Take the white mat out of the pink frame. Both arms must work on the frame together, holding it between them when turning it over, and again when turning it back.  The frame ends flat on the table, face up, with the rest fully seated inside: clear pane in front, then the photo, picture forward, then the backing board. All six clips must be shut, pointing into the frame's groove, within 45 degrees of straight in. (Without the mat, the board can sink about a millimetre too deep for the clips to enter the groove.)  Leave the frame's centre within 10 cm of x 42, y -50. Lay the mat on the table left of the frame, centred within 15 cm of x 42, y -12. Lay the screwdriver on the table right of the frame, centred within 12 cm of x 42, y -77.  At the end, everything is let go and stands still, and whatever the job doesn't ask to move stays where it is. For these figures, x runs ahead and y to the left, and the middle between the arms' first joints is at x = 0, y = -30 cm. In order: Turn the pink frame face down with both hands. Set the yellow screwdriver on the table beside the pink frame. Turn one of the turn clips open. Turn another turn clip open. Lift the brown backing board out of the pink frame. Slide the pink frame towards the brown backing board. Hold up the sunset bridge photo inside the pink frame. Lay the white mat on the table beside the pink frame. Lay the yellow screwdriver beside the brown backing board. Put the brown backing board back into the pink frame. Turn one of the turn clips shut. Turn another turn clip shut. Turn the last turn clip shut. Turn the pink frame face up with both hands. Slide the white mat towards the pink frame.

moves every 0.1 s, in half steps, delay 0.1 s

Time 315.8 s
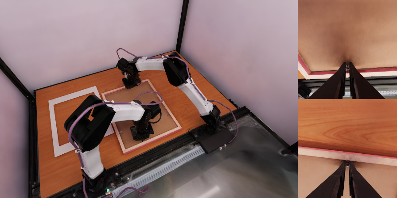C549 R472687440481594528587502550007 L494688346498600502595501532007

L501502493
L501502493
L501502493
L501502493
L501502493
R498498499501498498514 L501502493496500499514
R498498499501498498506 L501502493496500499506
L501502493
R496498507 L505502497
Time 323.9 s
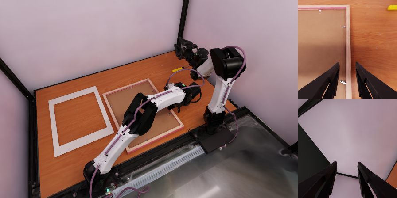C549 R544618469445468577462592512045 L531677400472576558590500544035

L496528502496500507500
L497528500498500506500
L497518500
L499506502
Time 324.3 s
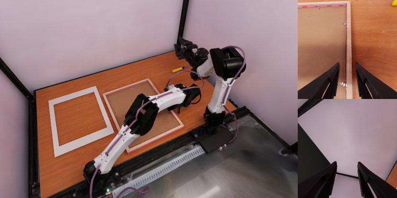C549 R544618469445468577462592512045 L530680400470577557590502544035

hold
L497496503
hold
L502510501
L503520503
L505528504
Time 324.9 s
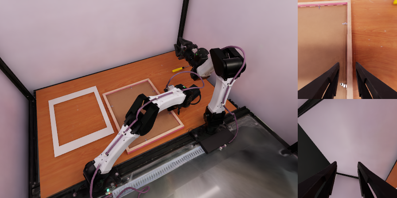C549 R544619469445468577462592511045 L530681400469576557590503544035

L506532505
L505530504
L505528504
L505524504
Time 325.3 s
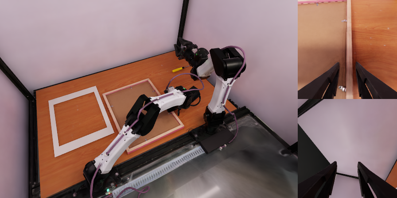C549 R544619469445468577462592511045 L530684401469576557590504544035

L503526503
L502528501
L500526500
L500520500
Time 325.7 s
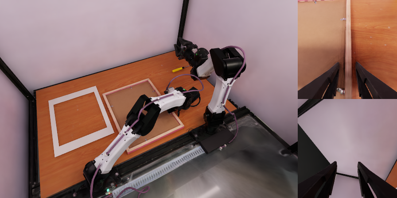C549 R544619469445468577462592511045 L531686401469576557590503544035

L500516500
L500512500
L500512500
L500512500
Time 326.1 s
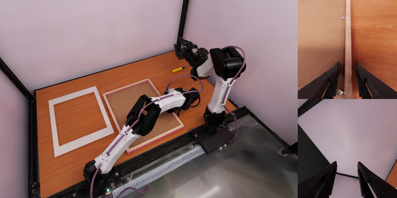C549 R544619469445468577462592511045 L531687401469576557590503544035

L500510500
L500508500
L501506498
L501506498
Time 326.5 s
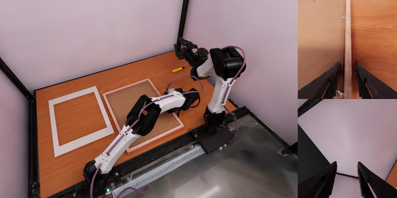C549 R544619469445468577462592511045 L531687401469576558589502545035

L500506497
L500506497
L500506497
L500506497
L500506497
L500506497
L500506497
L500506497
L500506497
L500506497
L500506497
L500506497497500500465
L500504497497500500465
L501506498497500500482
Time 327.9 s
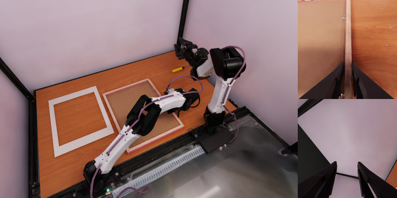C549 R544619469445468577462592511045 L531687401469575558589502545017

L501506496497500500486
L501506496497500500486
L501506496497500500486
L500486497500500494490
L498468496503500487490
L497450495507500482490
L496432492508500478490
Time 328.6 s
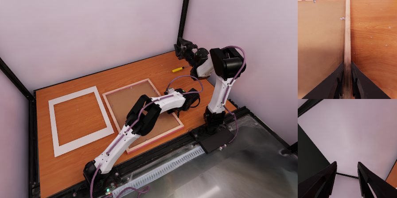C549 R544619469445468577462592511045 L531687401470575559590501544015

L501432496508500478490
L509432502508500481490
L512432507510500482490
L512434507509500484490
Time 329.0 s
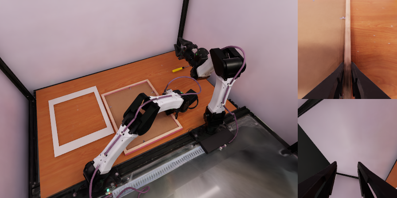C549 R544619469445468577462592511045 L529687399471576559590500544015

L512434507509500484490
L512434507509500484490
L512434507509500484490
L512436510509498484490
